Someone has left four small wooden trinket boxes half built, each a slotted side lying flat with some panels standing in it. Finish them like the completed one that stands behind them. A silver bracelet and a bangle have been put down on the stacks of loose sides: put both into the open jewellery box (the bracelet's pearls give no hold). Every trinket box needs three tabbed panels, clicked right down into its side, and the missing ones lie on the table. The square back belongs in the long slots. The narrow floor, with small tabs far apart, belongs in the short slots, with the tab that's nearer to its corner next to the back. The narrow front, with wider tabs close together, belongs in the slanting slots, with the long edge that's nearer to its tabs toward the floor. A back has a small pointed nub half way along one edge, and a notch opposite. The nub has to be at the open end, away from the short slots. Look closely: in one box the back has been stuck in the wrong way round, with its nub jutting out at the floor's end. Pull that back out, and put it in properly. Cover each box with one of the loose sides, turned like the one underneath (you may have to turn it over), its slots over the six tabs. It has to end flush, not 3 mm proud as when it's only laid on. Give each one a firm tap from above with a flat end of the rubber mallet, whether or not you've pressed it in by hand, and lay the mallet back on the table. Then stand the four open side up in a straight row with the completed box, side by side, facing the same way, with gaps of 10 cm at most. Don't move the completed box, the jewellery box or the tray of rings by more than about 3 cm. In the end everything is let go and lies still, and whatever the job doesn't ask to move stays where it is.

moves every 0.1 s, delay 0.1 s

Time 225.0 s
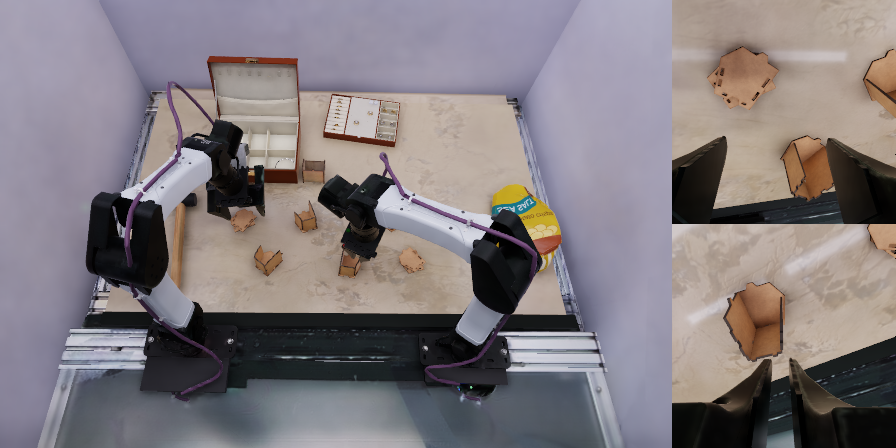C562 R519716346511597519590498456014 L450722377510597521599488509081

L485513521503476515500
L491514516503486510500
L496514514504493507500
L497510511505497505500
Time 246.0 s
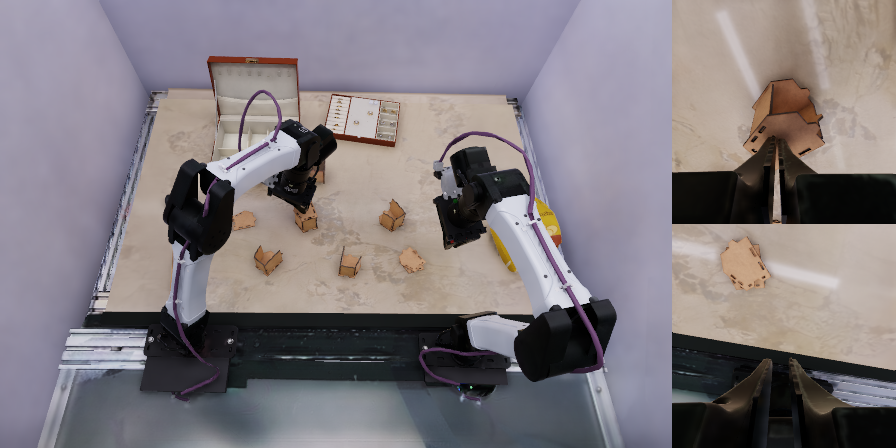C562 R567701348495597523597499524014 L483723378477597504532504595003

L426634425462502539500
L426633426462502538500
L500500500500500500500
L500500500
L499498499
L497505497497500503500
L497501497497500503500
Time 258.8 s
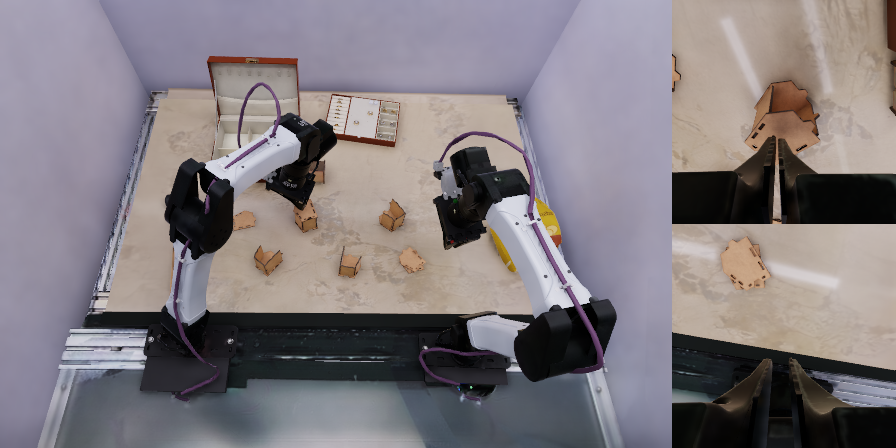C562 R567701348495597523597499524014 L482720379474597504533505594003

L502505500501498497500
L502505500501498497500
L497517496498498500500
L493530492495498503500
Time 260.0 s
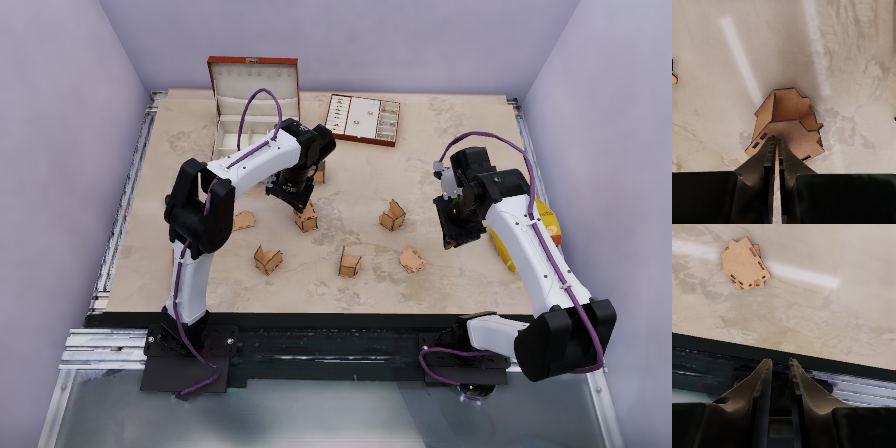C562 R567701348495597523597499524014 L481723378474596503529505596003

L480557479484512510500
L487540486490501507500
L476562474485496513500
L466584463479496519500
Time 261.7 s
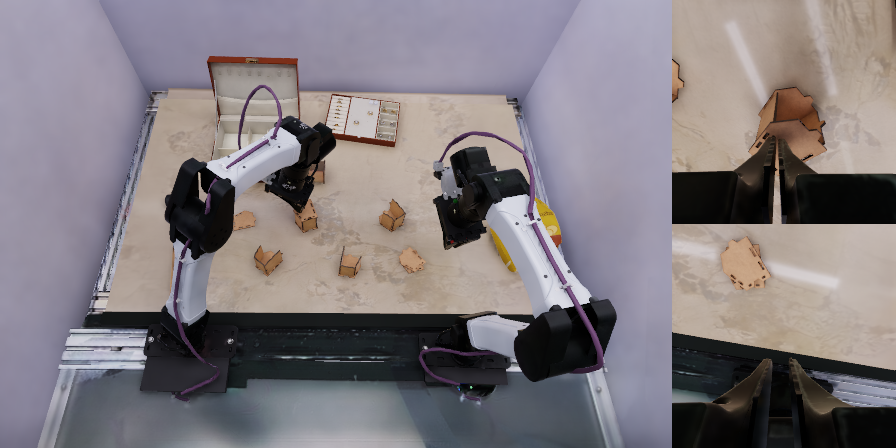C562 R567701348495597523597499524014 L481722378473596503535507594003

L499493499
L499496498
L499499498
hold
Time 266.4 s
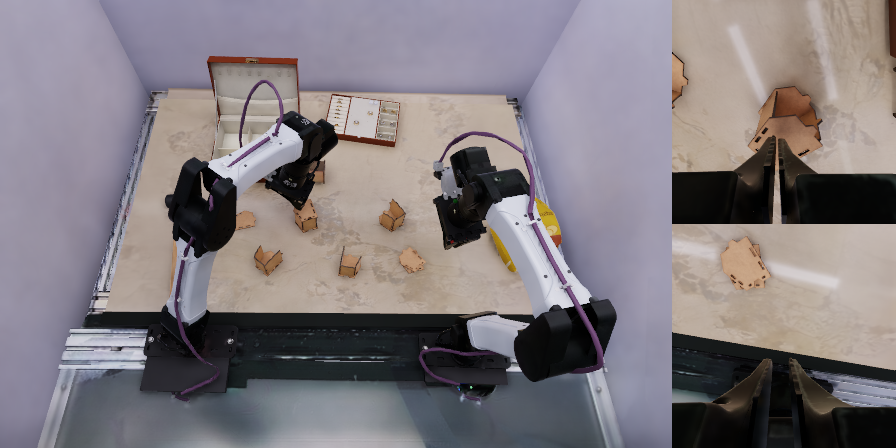C562 R567701348495597523597499524014 L480720378470596502533508594003

hold
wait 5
L500492499499504499540
L499486498498507498540
L496488501497519495540
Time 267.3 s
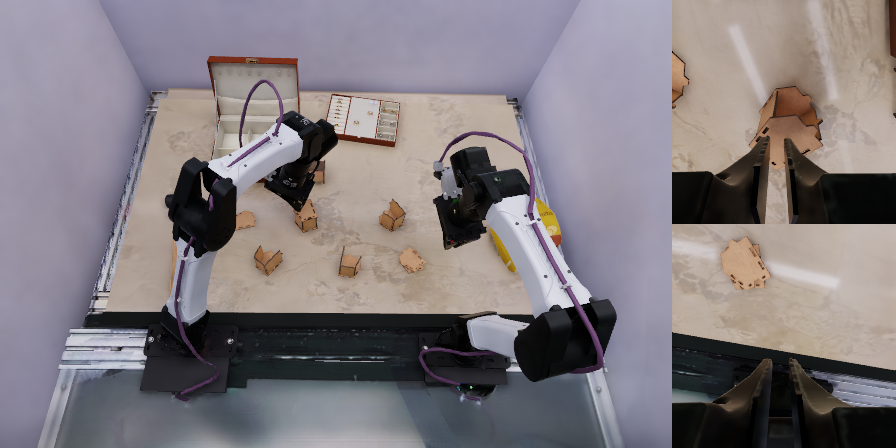C562 R567701348495597523597499524014 L480719378470596502534508594026

L494493503496529492540
L484499505495543489540
L476502507496552486527
L470503508498559485507
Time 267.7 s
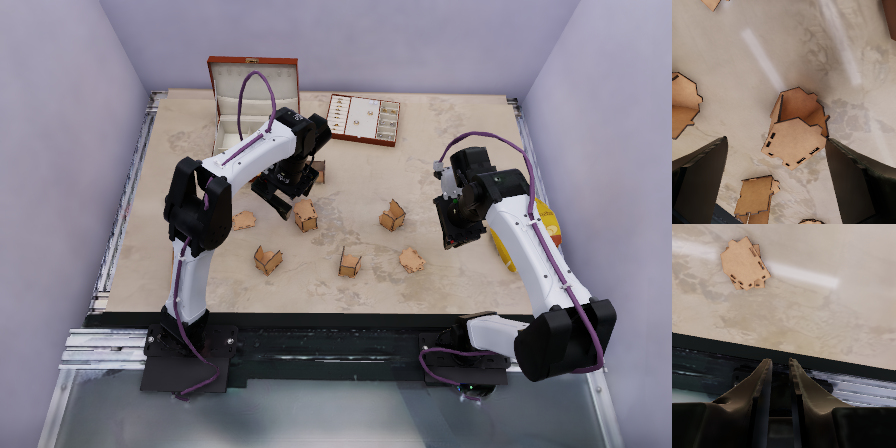C562 R567701348495597523597499524014 L476719379474597503556513582082

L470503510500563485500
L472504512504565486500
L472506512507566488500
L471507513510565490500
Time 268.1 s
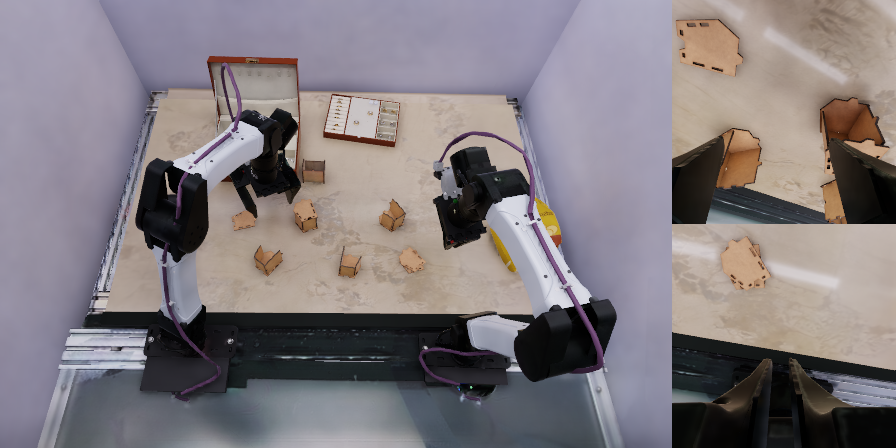C562 R567701348495597523597499524014 L463721379487599506590509542085

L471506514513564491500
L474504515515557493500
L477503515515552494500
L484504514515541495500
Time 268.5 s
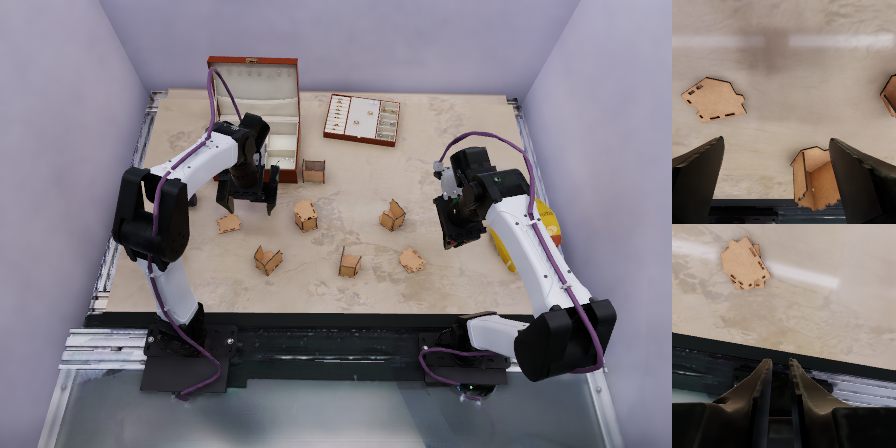C562 R567701348495597523597499524014 L451725380497599514599504491085

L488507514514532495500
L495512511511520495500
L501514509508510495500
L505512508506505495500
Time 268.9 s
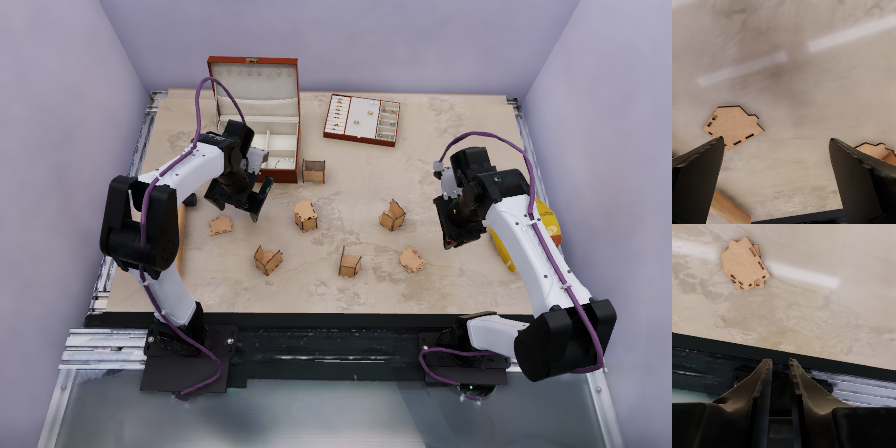C562 R567701348495597523597499524014 L445728380502598519593505465085

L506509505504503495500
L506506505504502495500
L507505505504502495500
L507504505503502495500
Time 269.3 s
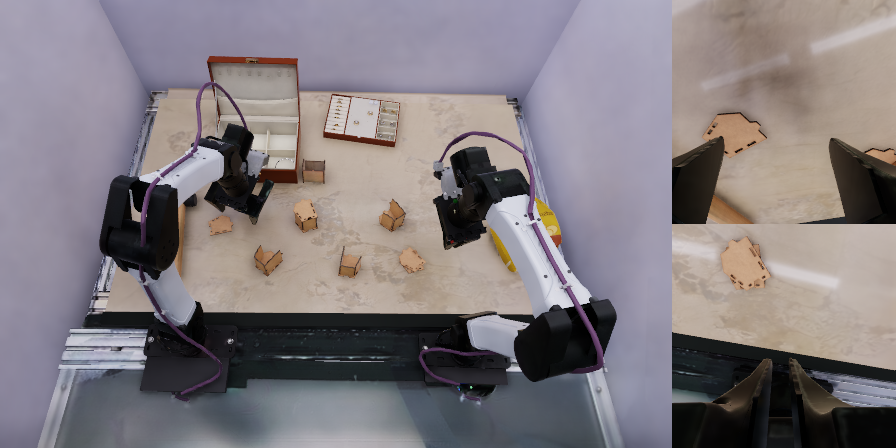C562 R567701348495597523597499524014 L445730380502598520593505463085

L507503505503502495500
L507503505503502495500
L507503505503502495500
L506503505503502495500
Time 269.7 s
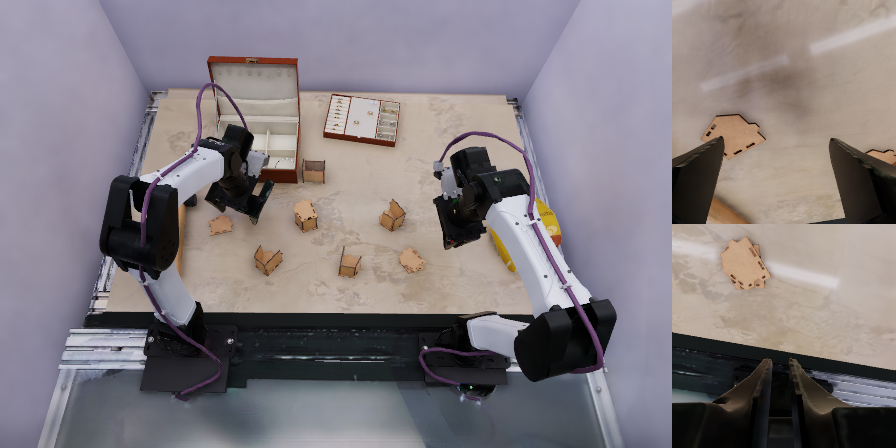C562 R567701348495597523597499524014 L445730381503598520593504463085

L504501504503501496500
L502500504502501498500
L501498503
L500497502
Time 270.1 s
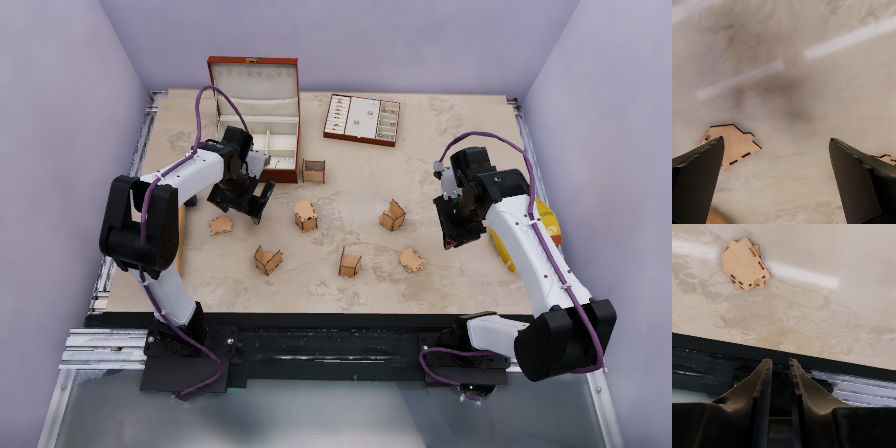C562 R567701348495597523597499524014 L446731381507597522592502462085

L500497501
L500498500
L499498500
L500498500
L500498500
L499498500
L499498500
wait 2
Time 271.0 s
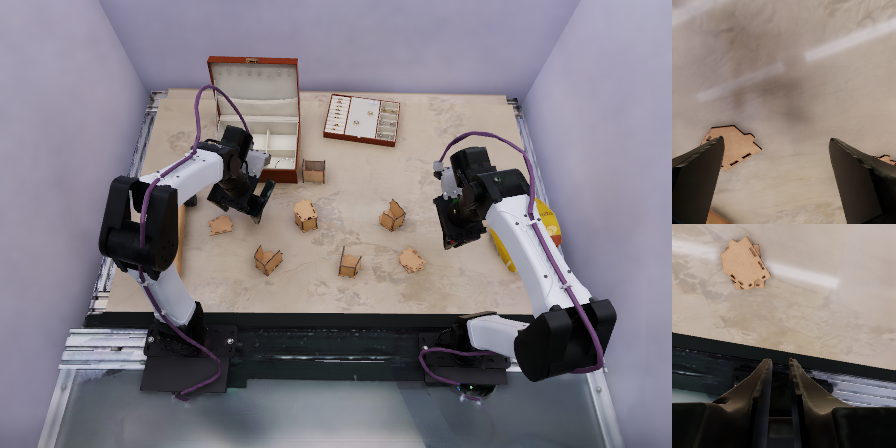C562 R567701348495597523597499524014 L446731382508597522592502461085

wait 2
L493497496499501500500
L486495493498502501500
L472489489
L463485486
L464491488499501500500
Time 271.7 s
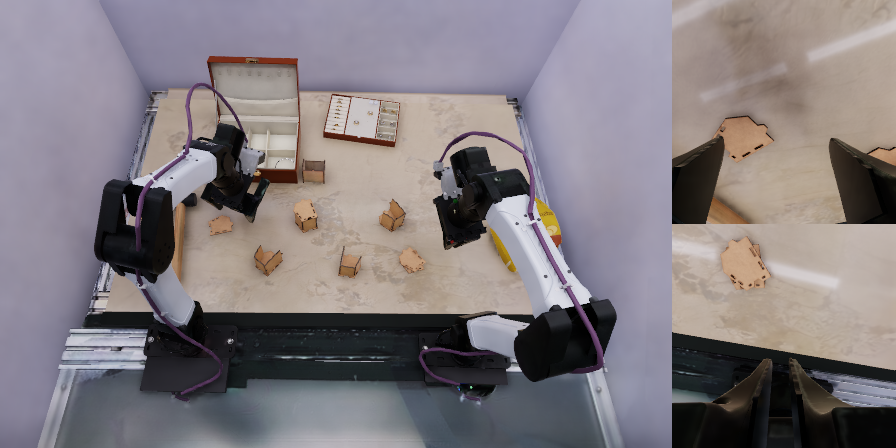C562 R567701348495597523597499524014 L441728382507597523592503462085

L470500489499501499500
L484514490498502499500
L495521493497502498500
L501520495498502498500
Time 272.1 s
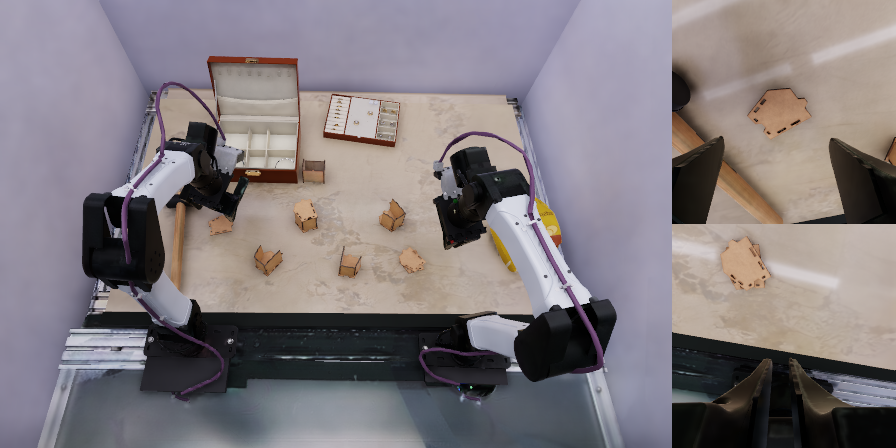C562 R567701348495597523597499524014 L431726380505597524593504464085

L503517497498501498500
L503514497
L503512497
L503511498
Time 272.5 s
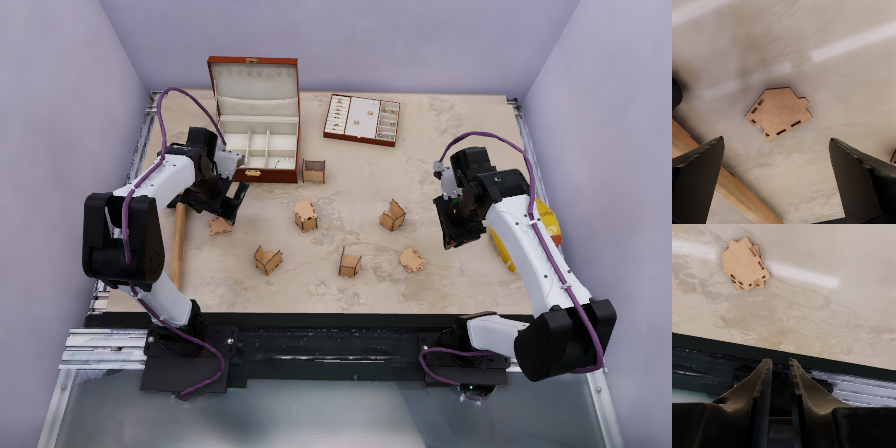C562 R567701348495597523597499524014 L431728379506597524593504463085

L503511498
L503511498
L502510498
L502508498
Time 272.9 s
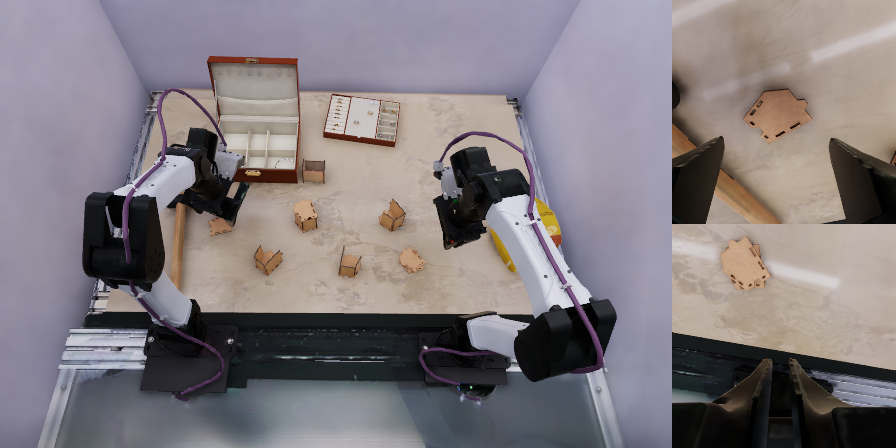C562 R567701348495597523597499524014 L432729379506597524593503463085

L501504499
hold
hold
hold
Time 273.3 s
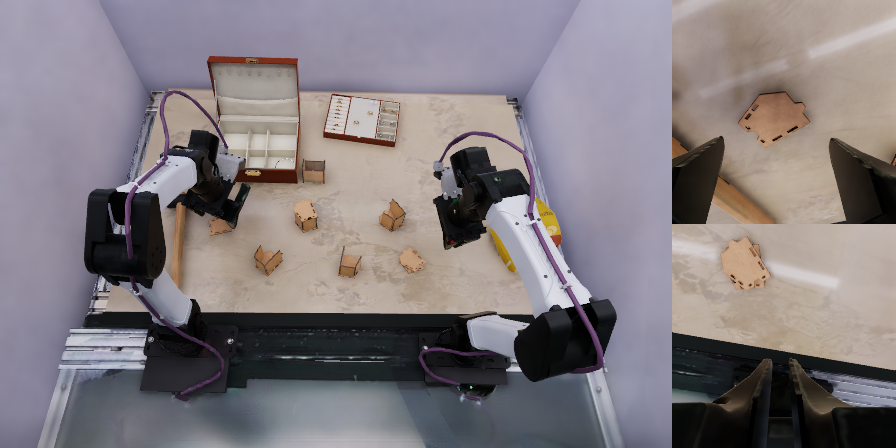C562 R567701348495597523597499524014 L432731378507597522593502462085

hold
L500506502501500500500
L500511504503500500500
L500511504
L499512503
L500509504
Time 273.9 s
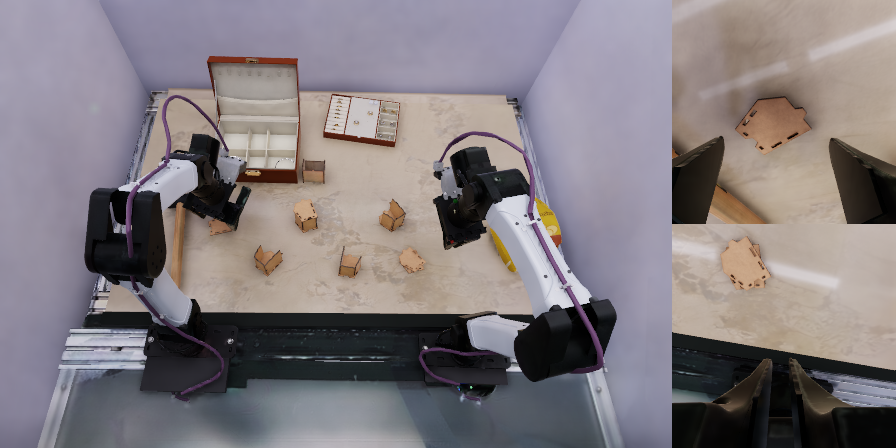C562 R567701348495597523597499524014 L432734378507597523593502462085

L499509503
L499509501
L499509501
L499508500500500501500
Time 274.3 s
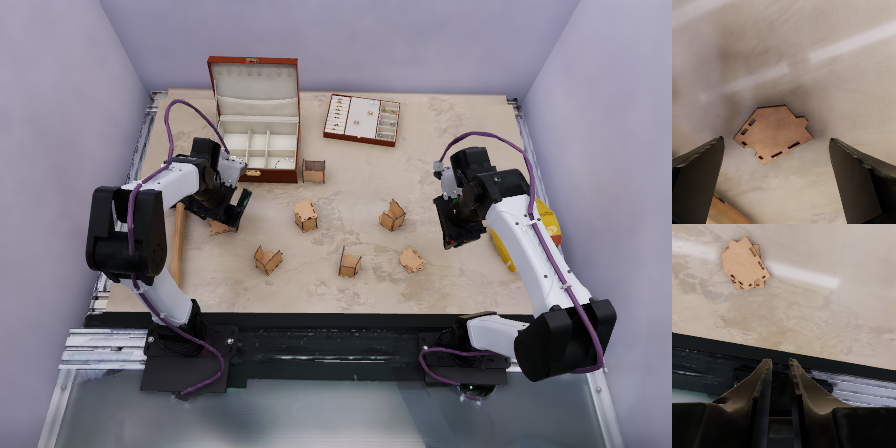C562 R567701348495597523597499524014 L432736378508597524593502462085

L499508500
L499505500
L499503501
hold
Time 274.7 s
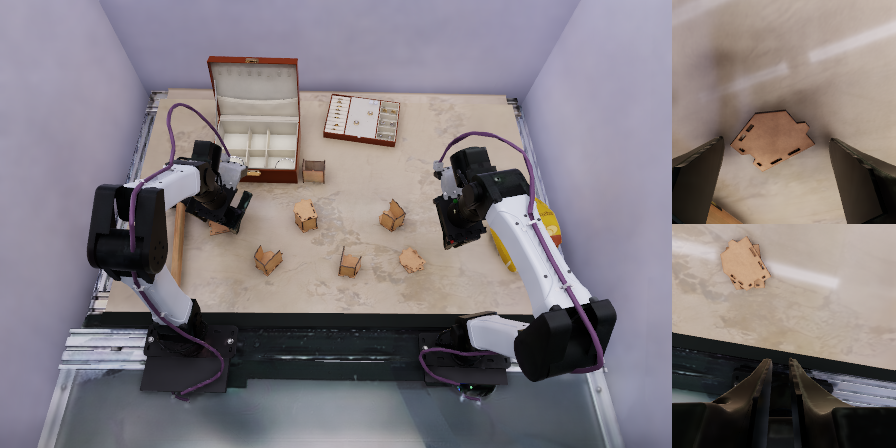C562 R567701348495597523597499524014 L432738378508597524593502462085

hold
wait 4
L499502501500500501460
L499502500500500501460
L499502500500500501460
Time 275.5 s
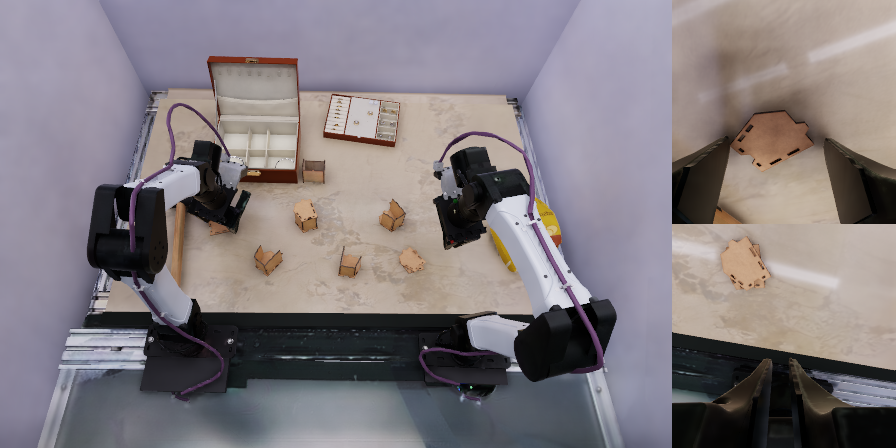C562 R567701348495597523597499524014 L432738378508597524593502462072

L498502500500500501460
L498502500500500501460
L498502500500500501460
L498502500
